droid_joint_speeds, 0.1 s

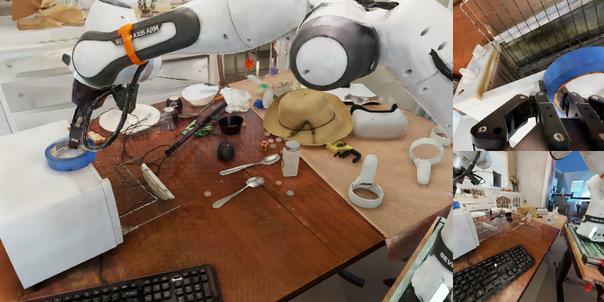R joints 21 50 -2 -63 19 135 -40, 794 332 218, 27 33 -90, -76 65 0, 20. Camera 4 642 694, 57 -61 -55, -73 -68 0

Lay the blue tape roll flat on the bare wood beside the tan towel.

[-0.01, -0.01, 0.01, -0.03, -0.01, 0.03, 0.02, 1.00]
